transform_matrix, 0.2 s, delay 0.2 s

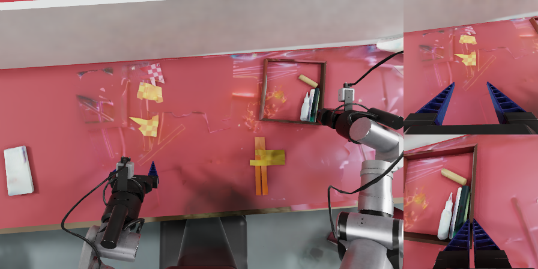R 478 -448 14, 48 10 -87, -2 -99 -12, 9. L 291 193 111, 71 -7 -70, -9 -100 1, 81. Camera 298 4 964, 10 -1 -100, 0 -100 1
right matrix: 0.876 -0.019 0.482 0.478 -0.075 -0.992 0.098 -0.448 0.476 -0.122 -0.871 0.014; gripper: 0.009
left matrix: 0.696 -0.087 0.712 0.291 -0.054 -0.996 -0.070 0.193 0.716 0.010 -0.698 0.111; gripper: 0.081

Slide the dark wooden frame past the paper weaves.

right matrix: 0.875 0.034 0.482 0.489 -0.030 -0.992 0.124 -0.398 0.483 -0.123 -0.867 0.014; gripper: 0.004
left matrix: 0.745 -0.040 0.666 0.332 -0.029 -0.999 -0.028 0.175 0.667 0.002 -0.745 0.109; gripper: 0.068
